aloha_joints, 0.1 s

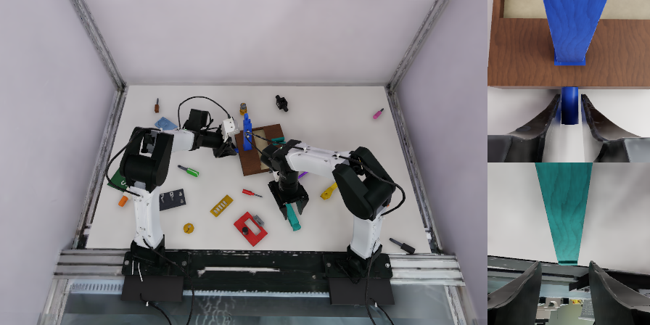R joints 42 109 69 -63 -6 22, 164 -115 45, -22 -8 -97, 35 -94 -1, 46. L joints -15 120 68 0 51 43, 409 79 34, 18 -85 -50, -97 -22 4, 16. Camera -185 27 990, 49 1 -87, 1 -100 -1
[-0.265, 2.103, 1.186, -0.006, 0.887, 0.743, 0.19, 0.735, 1.906, 1.204, -1.100, -0.099, 0.376, 0.53]

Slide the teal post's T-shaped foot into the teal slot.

[-0.272, 2.101, 1.185, 0.013, 0.891, 0.750, 0.00, 0.741, 1.924, 1.165, -1.028, -0.095, 0.382, 0.53]
